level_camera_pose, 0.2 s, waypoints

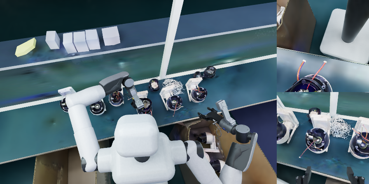R 408 933 430, -38 57 73, 89 2 45, 70. L -6 1036 511, 29 92 -25, -89 16 -43, 21. Camera 1223, -1 85 53, 100 1 0
R602733357462557573589502545070 L498759378529592475411516457021

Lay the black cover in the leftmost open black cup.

L497757378530592475412516456022
